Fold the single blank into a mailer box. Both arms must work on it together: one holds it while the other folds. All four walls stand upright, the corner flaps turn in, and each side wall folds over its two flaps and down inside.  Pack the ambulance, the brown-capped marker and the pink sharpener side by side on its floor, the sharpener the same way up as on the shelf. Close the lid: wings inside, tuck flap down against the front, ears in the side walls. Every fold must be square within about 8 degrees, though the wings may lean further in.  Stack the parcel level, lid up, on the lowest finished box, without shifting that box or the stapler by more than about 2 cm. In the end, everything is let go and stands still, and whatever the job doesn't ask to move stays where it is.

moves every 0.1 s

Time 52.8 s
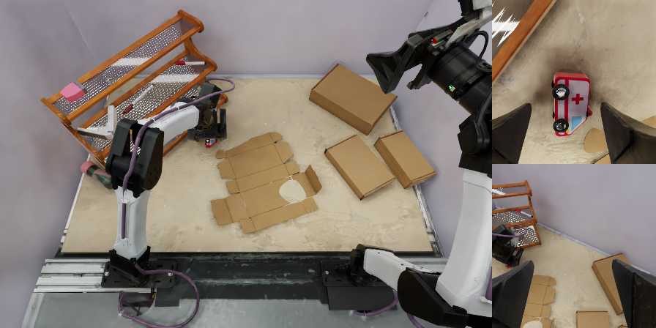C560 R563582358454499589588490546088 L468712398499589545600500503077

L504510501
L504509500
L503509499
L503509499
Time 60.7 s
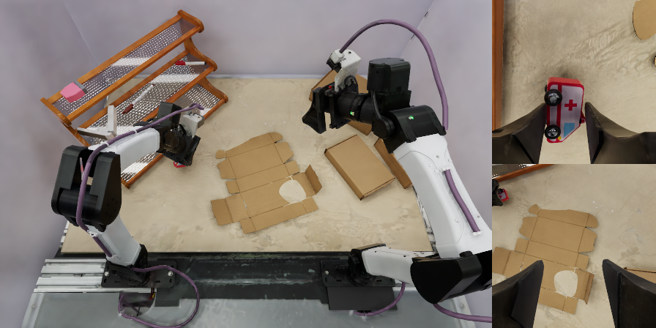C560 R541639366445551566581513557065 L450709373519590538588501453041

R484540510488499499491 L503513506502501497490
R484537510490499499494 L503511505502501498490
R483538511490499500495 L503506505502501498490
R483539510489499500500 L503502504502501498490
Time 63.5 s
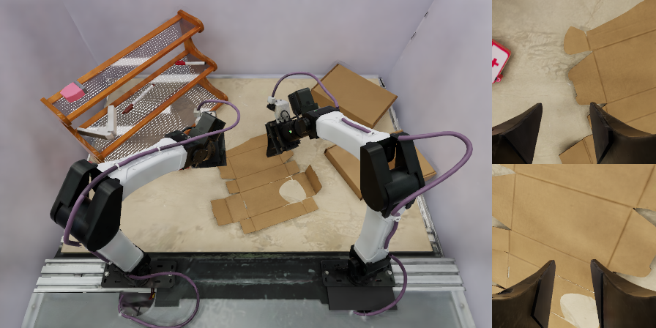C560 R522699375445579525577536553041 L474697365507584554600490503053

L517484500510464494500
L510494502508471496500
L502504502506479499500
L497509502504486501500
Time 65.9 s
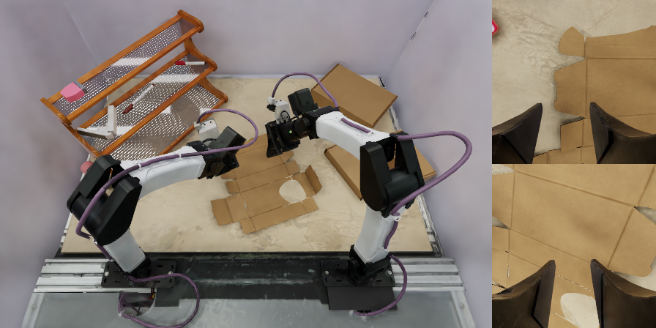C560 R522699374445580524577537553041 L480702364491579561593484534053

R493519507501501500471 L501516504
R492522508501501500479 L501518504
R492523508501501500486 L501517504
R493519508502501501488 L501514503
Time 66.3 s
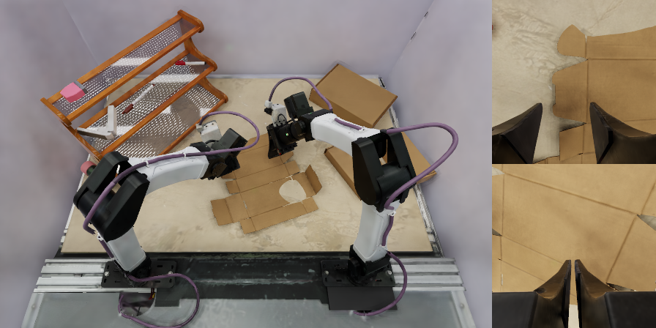C560 R520705376445580523577537552003 L481706365491579560593485534053

R494515508503501501494 L500513502
R496514505 L499514501
R497514503 L498514500
R499514500 L499514500
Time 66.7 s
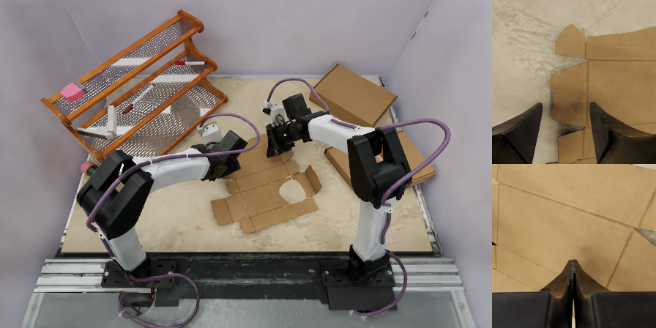C560 R519708378444579525576537553000 L481708365491579561593485534053

R500516498 L499514500
R501518497 L499513500
R500518497 L498513499
R500515497 L498511499
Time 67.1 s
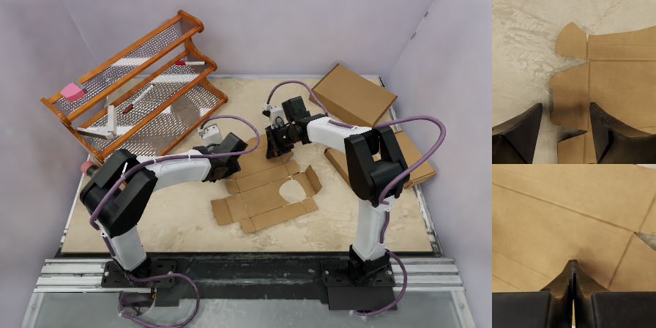C560 R519711378444579525576537553000 L481710366491579561593485534053

R501512497 L498509499
R501509497 L498507499
R501508496 L498506499
R501508496 L498507499
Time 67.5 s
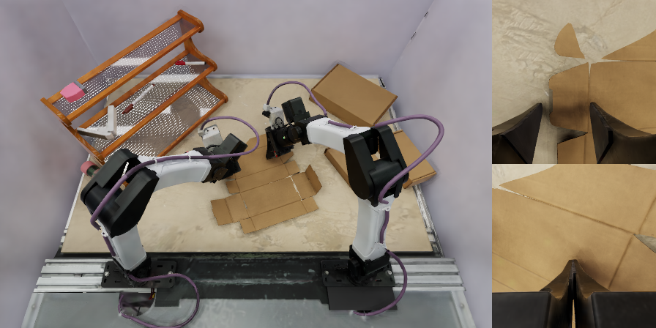C560 R519712378444579526576537553000 L481711366491579561593484534053

R501508495 L498506498
R501507496 L499503499
R501505496 L499503499
R501505496 L498503498
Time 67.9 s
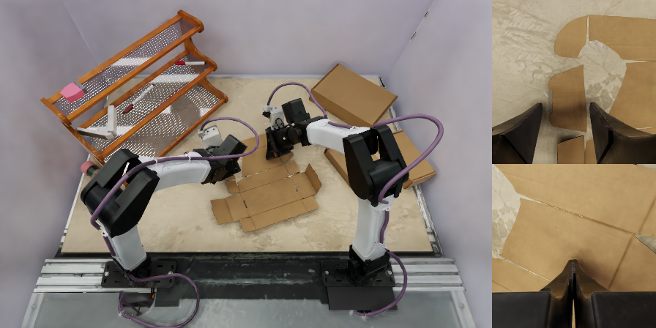C560 R519712378444578526577537553000 L481712366492578562593483533053

R501505495 L498503498
R502505495 L498503497
R502505495 L502501499
R502505495 L505500500
R502505495 L509500501
R502505495 L512500502
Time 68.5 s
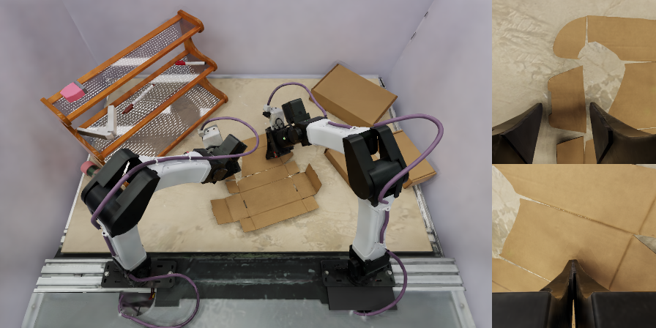C560 R519712379444578527577537552000 L481712366492578562593483533052

R502505495 L514500503
R502505495 L514500503
R502505495 L512500500
R502505495 L510500498
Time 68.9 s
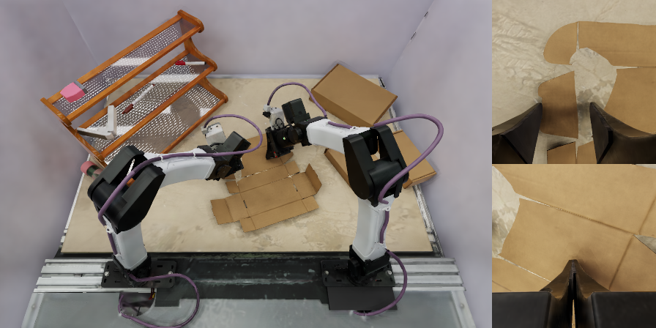C560 R518712379444578527577537552000 L483712368491578562593484533052

R502505495 L508497496499501500495
R502505495 L508494496499501499495
R502505495 L509490497499501499492
R502505495 L510486497499501499495
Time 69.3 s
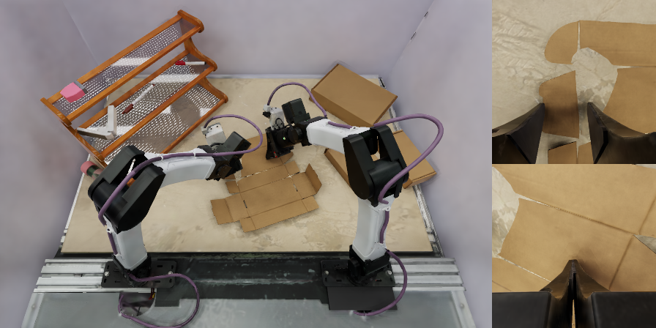C560 R518712379444578527577537552000 L483712368491578561593485533045

R502505495 L512482498499501499492
R502505495 L515477501500500498495
R502505495 L519478504500500500486
R502505495 L524480506500500501489
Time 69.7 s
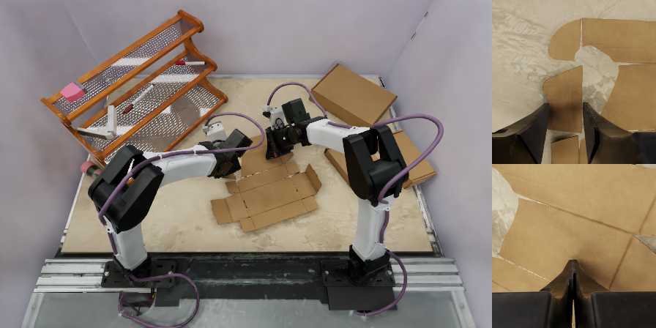C560 R518712379444578527577537552000 L482710367487580558594490534033

R502505495 L524483506502500499492
R502505495 L526485507504501496500
R502505495 L526484507505500492500
R502505495 L526484507505500492500
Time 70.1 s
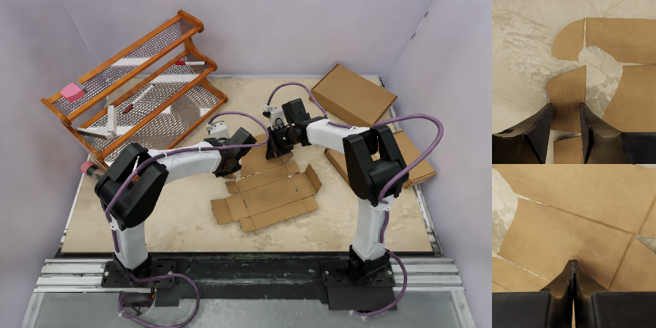C560 R518712379444578527577537552000 L482710367483581557594496534029

R502505495 L527485507503501498490
R502505495 L528485507500501504490
R502505495 L528487508499501509483
R502505494 L524490506497500511489
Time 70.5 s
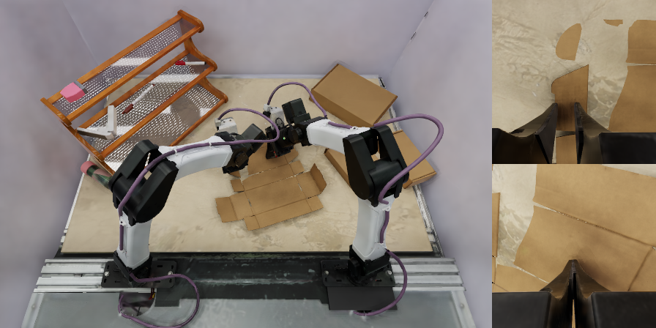C560 R518712379444578528577537553000 L487708369477580555595504532015

R502505493498499498500 L514495502496500516482
R502505493497499498500 L506498499494499519489
R502505493497499498500 L505500498496499513491
R502505493497500498500 L501505497497498507493
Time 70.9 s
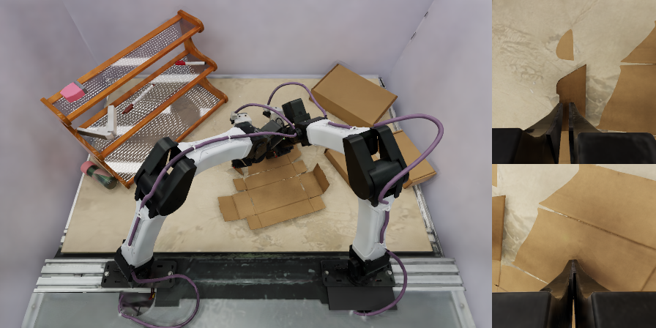C560 R518712379444578528577537553000 L490705370466578553593521530006

R502505494498500498500 L498509496499497502495
R502505494 L498509496499497501495
R502505494497499498500 L498509496499497501495
R502505494497499498500 L498509496499497501495
R502496494 L499508497500497498523
R502488494497499498500 L500508497501497496523
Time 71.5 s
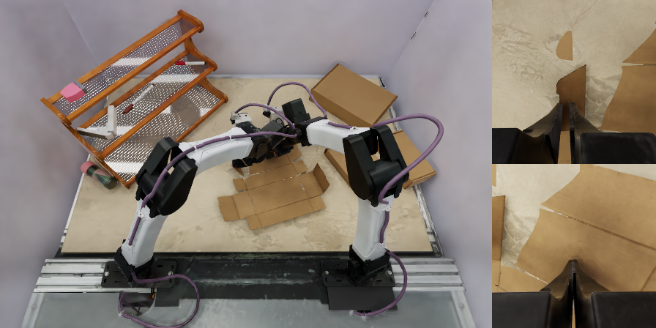C560 R518712379444578528577537553000 L491705370466578553593521531008

R502479494 L499508497501498496520
R501471495 L498504497
R501472498 L499482500503499493500
R500472503 L500464501505499487500
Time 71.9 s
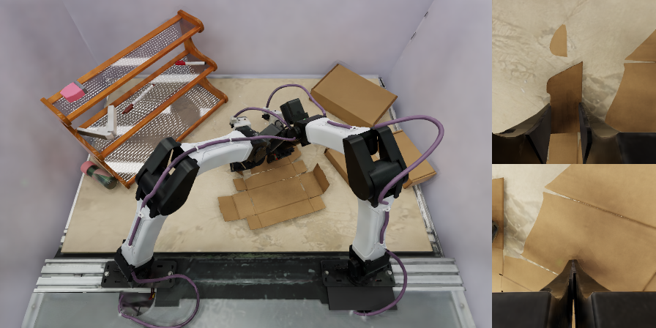C560 R519712374447582521578538550000 L491709369469579552594517531028

R498471510506500503500 L499459500506499486500
R510468517511506501517 L505452504506502482496
R522465523515512498517 L510455508506504480500
R533463526518517496532 L516471509502509480488
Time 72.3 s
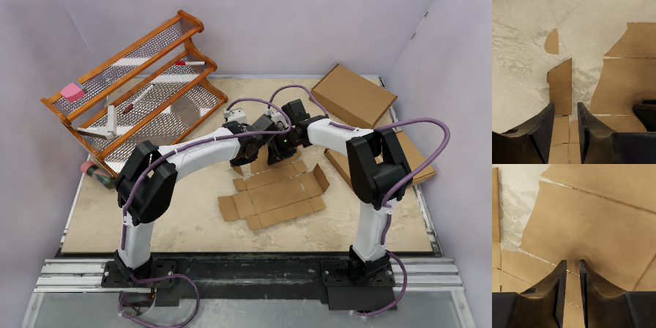C560 R522711373451584523581534548019 L494698370483581556595498530023

R539463531520520495518 L520483509499513481491
R542464537522522495529 L526488510498517480487
R543465539523523495518 L529490511498519480492
R530468535519518498512 L529491510499519480487
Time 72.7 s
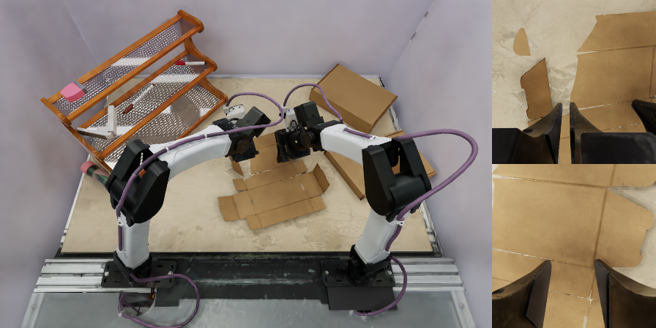C560 R535708375464585539591521537050 L500698372505584553597483519005

R516469531516512500500 L529491510500518481492
R506470528514507503500 L522503507502514486500
R502472524512505504500 L515514505502510491500
R501473522511504504500 L508515503502506495500
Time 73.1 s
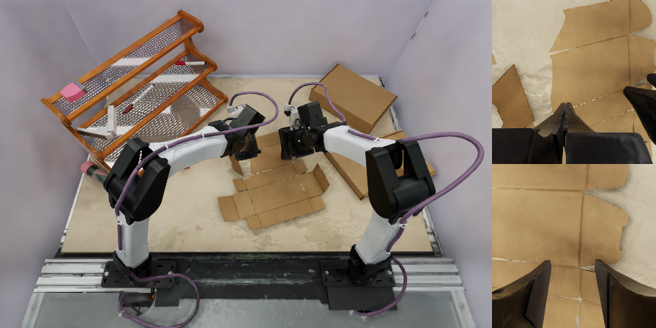C560 R537707377468584544593517533050 L506700374521583551595471509000

R500473521510504504500 L504518503502504497500
R500474519510503504500 L502518505502502498500
R500479515508502503500 L500519505502501499500
R499487511505501502500 L500518505
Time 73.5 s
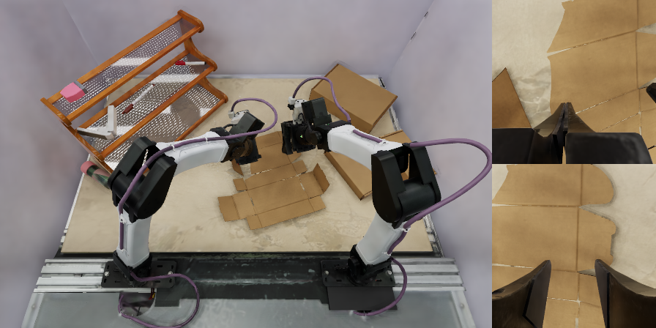C560 R538702381467579552593518532050 L507707373523583550595469507000

R498494506 L499514505
R498499503 L499511505
R499501502 L499508505
R499503500 L498507504
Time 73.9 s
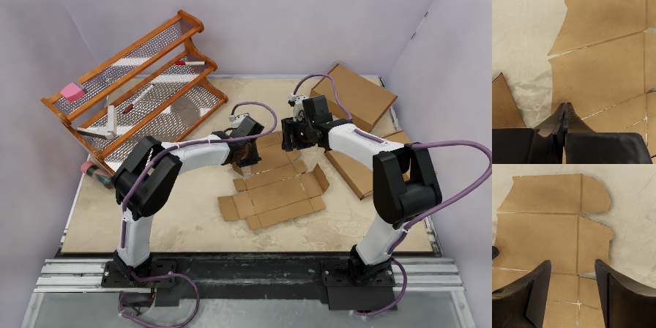C560 R537700383467577554593518532050 L507711373524583551595468507000

R500504498 L498507504
R500505498 L497509503
R500505498 L497509503
R500505498 L497508502
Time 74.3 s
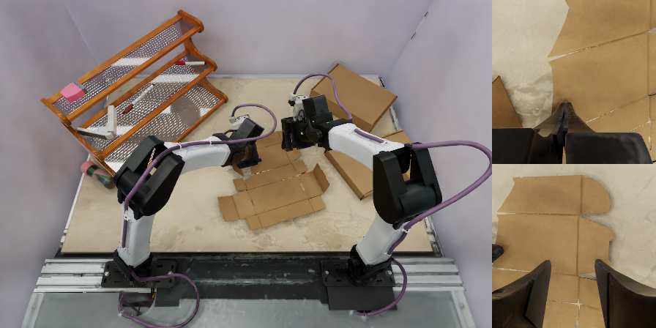C560 R537699383467577554593518532050 L508713374524582551594468507000

R500505498 L497505502
R500505498 L496505502
R500504498 L495505501
R500503498 L495505501
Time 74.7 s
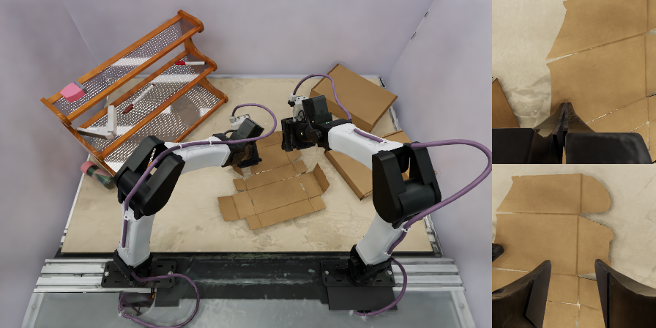C560 R537700383467578554593518532050 L508713374525582552594467506000

R500502498 L495505500
L495505500
L495505499
L495505499
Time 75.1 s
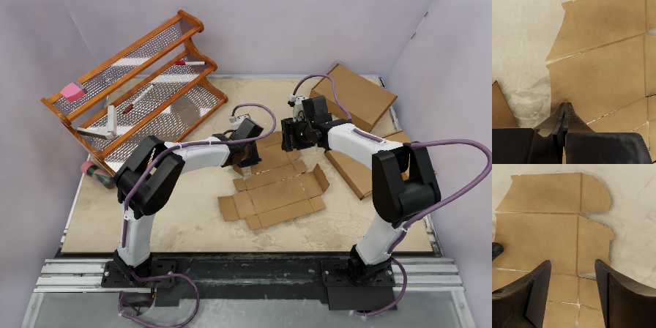C560 R537700383467578553593518532050 L508713375526581552594467505000

L495505499
L495504499
L495504499
R506507503 L495506499
R513514506500502500500 L495507499
R518521509 L495507499
R523525512501503500500 L495507499
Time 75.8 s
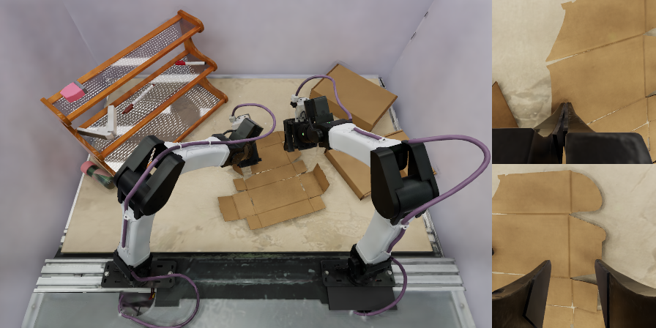C560 R540704384469579553594517529050 L508713375526581553594466505000

R517523509 L495507498
R510521505 L496507498
R502516502 L495507498
R499514500502497502500 L495507498
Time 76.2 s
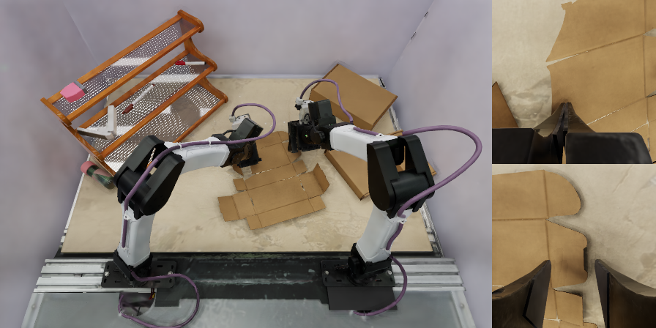C560 R544709386471579554595517526050 L508713375526581553594466505000

R495510498502498502500 L495507498
R492508496 L495507498
R490505495 L495507498
R488504495 L496507498
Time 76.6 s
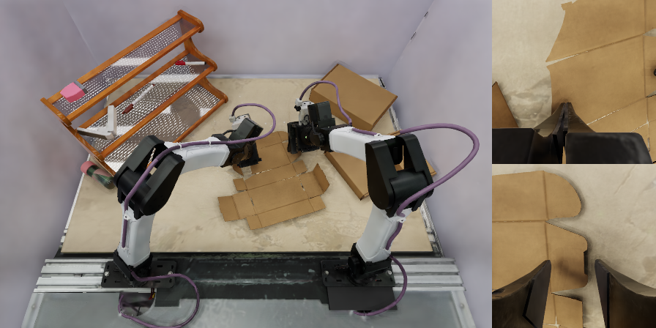C560 R543710387470578555595517527050 L508713375526581553594466505000

R487504494 L495507498
R487504493 L495507498
R492504494 L495507498
R496504496 L495507498
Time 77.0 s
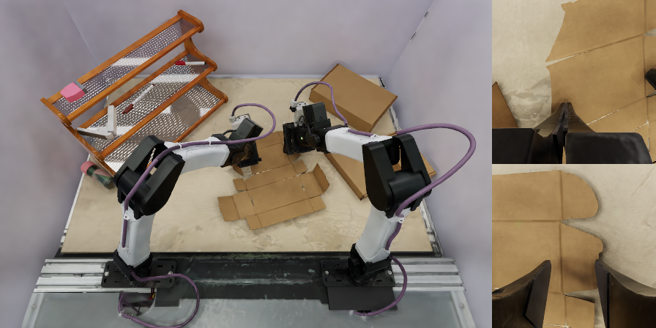C560 R540710386469578554594517529050 L508713375526581553594466505000

R498502496 L495507498
R498499496 L495507498
R497496496500500501494 L495507498
R496493496500500501494 L495507498
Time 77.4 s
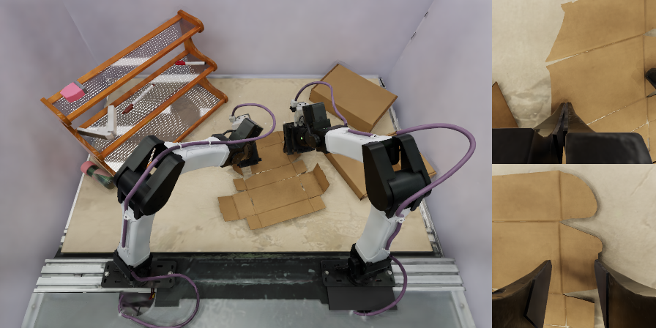C560 R540710386470578555595516528047 L508713375526581553594466505000

R494489495500500501491 L496507498
R491486494499500501495 L495507498
R490485494 L495507498
R487485493500499501487 L495507498
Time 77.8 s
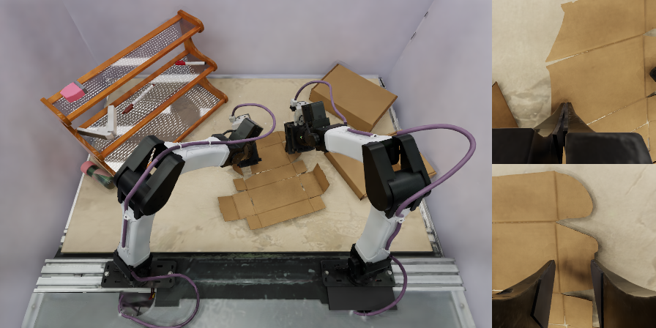C560 R541710386473579555595514527040 L508713375526581553594466505000

R485485492501499501487 L495507498
R482485491501498501491 L495507498
R479485490501497503500 L495507498
R479487490500496504500 L495507498
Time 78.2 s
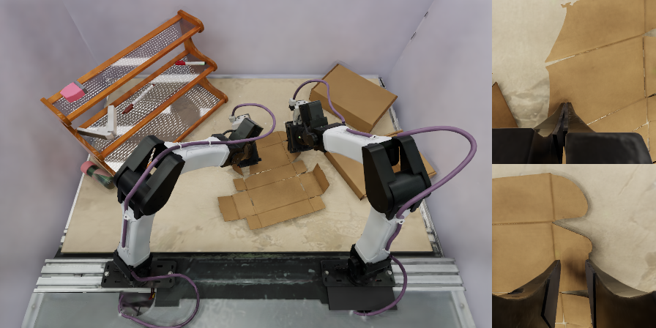C560 R541708386478580557596509525029 L508713375526581553594466505000

R480488491499496505500 L496507498
R481490491499496506500 L496507498
R482490491499496506500 L496507498
R483491491499497506500 L496507498
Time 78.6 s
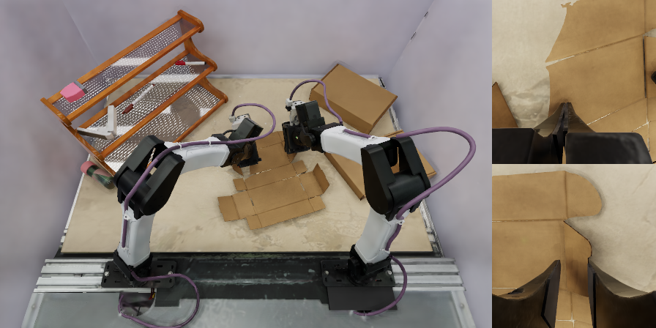C560 R538708385476580555596510527029 L508713375526581553594466505000

R492492495502498497485 L496507498
R501493500506501488485 L495507498
R505497503508501480475 L496507498
R508499505510502475485 L496507498
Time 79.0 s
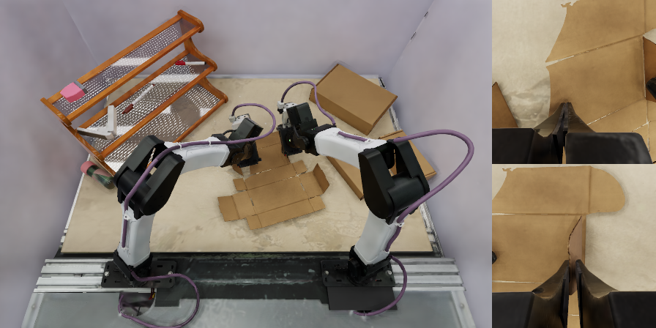C560 R534706382479580556595504530005 L508713375526581553594466505000

R512499507509502479493 L496507498
R506500505505501487500 L496507497
R507500506503500492500 L496507496
R507501507502500494500 L495507497
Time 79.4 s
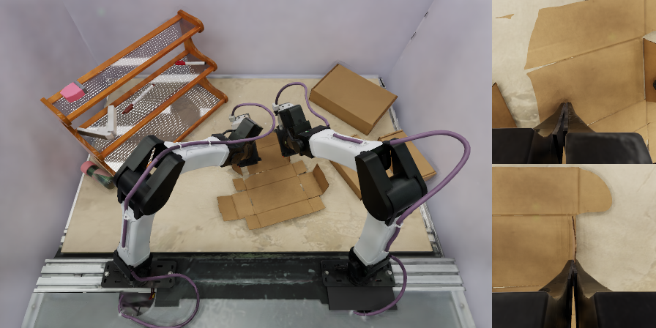C560 R535706382488579559596493529001 L508712375527581553594466505000

R506501506502500494500 L495507497
R506501507502500494500 L495507497
R506501506502500495500 L496507496
R506501506502500496500 L495507496
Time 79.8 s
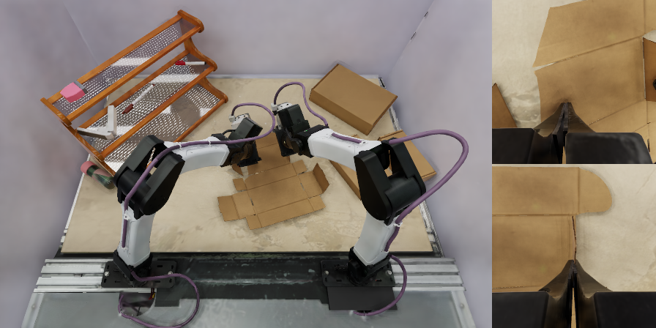C560 R534706383489580560595491530001 L508712375527581553594466505000

R507501505502501497500 L496508496
R506501504502501497500 L496507496
R505501503502501497500 L496507496
R504500503 L496507496
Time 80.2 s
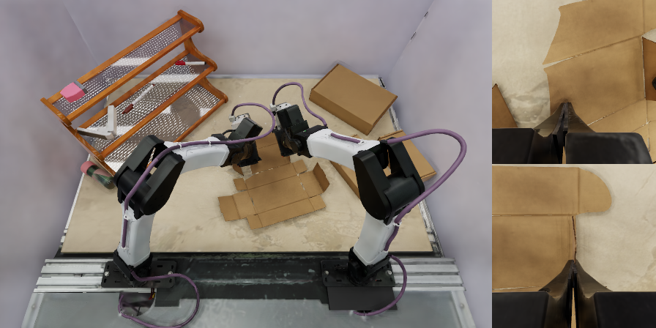C560 R535706383490579560595489530001 L508713376527580553594466505000

R504500502 L495507495498500502500
R503500502 L495507495498500503500
R503500501 L495507495498500503500
R502500501 L495507494498500503500
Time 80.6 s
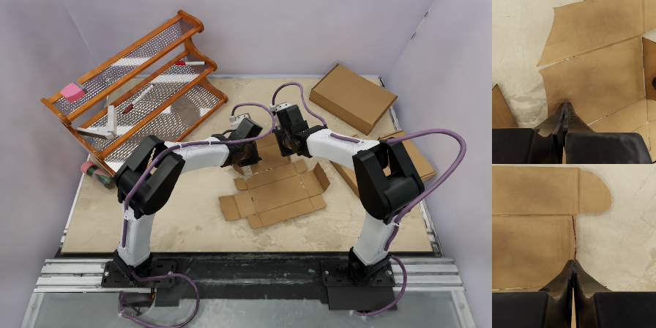C560 R535706383490579560595488530001 L508713376527580554594465505000

R502500501 L495507494498500503500
R502500501 L494507494497500503500
L494507494497500503500
L494507494497500503500
L494507494497500503500
L494499494497500503500
L494490494497500503500
L494482494497500503500
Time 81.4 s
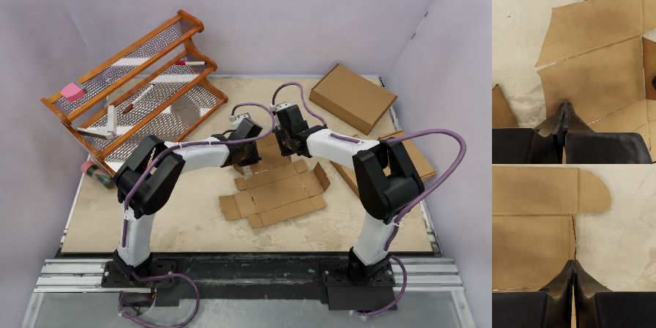C560 R535706383491579561595488530002 L508712376527580554594465505000

L495473494497500503500
L496474495
L498475496
L494459498501500501500
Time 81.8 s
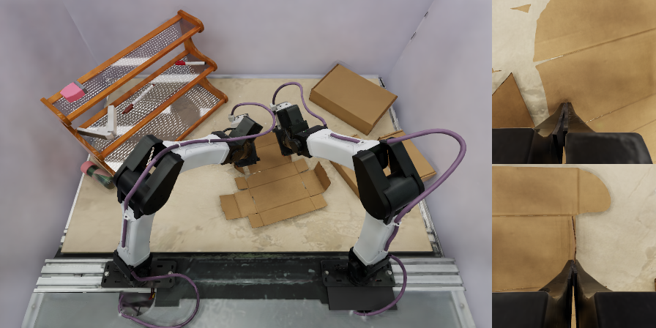C560 R536706384492578562595487529002 L506713374523583550595470506000

R499501498 L489444499502501502500
R499501498 L477443496505494503500
R497502496498498502500 L472444497510487501500
R494503494497498502500 L468450496515482499500
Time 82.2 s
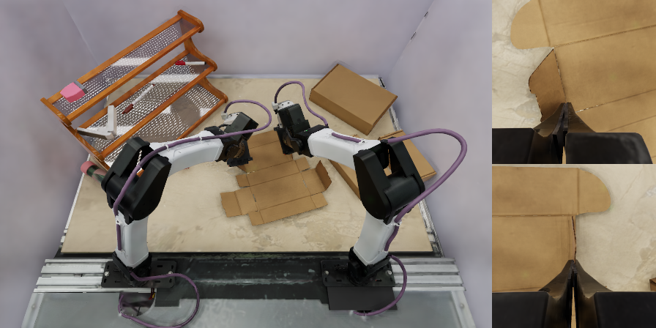C560 R537706385493577563595486527001 L496707371512586549597480511000

R494503493497497502500 L464462492515478499500
R494503494497497502500 L478469498513483498500
R494503494497498502500 L487474504513485496500
R495502495498498501500 L493477508514486494500
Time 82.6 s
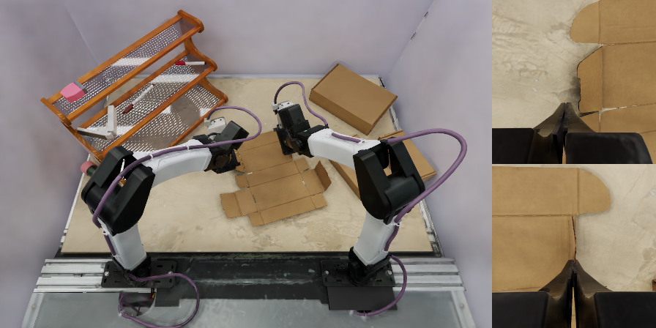C560 R536706385492578562595487528001 L484707366498584554596487525000

R497501496 L498487508512489493500
R499501497 L507492512512492491500
R501501498 L522485519513495489500
L530482522513497489500
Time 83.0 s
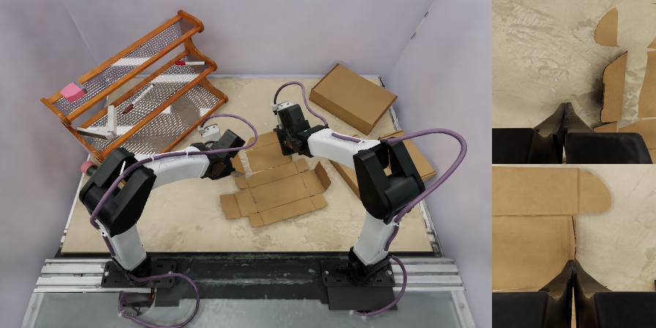C560 R536706384491578561595488529001 L480711365493583556595488530000

L535479522511498490500
L539477522510498490500
L542471523510498490500
L539471521509498490500
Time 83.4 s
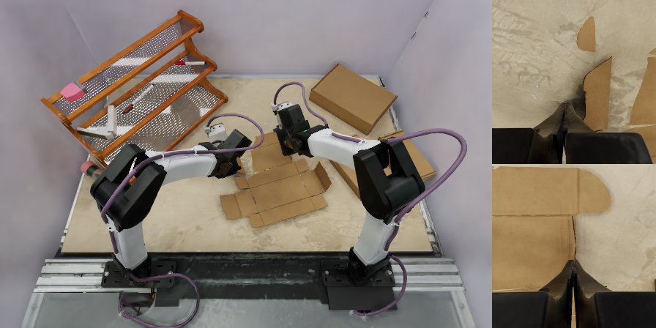C560 R536706384491579561595488529001 L485712367493582557594486530000

L532472517509499491500
L528473514508499492500
L526475513507499492500
L528475513507499492500
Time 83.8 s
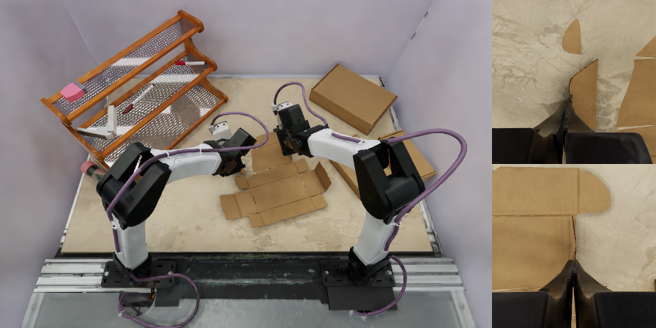C560 R536706384491579561595488529001 L488712369494581558594486530000

L529474514507499492500
L529474513507499492500
L529473513507499492500
L526474511507498492500
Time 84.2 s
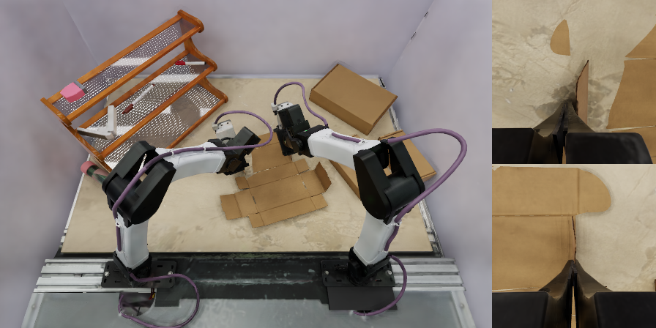C560 R536706384491579561595488529002 L491712370494581558594485530000

L523474510507498492500
L520474510507498492500
L520474510507499493500
L520474510507499493500
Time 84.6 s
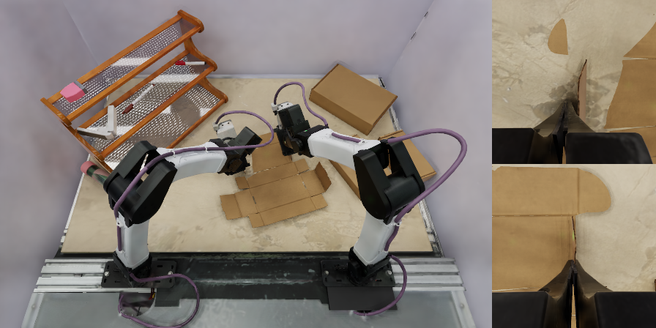C560 R536706384491579561595488529002 L492712370494581558594485531000

L520474510507499492500
L518477509506499493500
L512483506504499495500
L506487505503499496500
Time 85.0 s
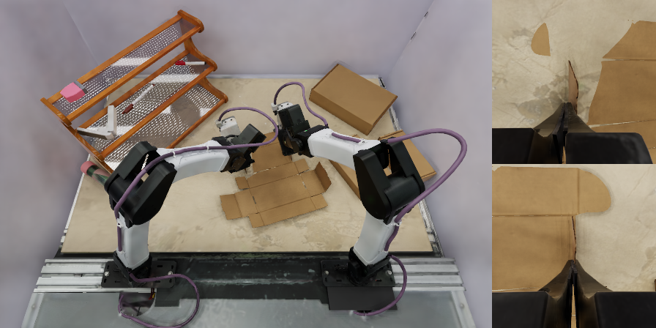C560 R536706384491579561595488529002 L496708372497579561593480531000

L503490503502500497500
L501493502
L501494501
L501495501
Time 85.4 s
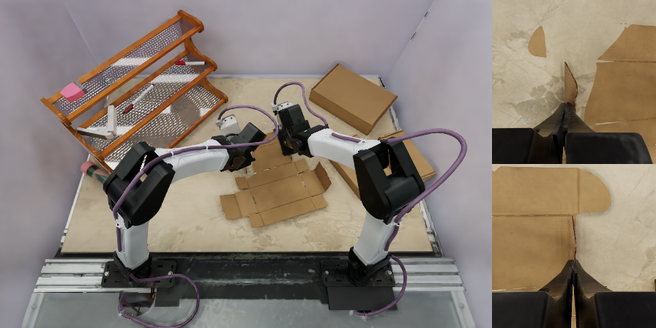C560 R536706384491579561595488529002 L496706372498578562593478531000

L500498501
hold
hold
hold
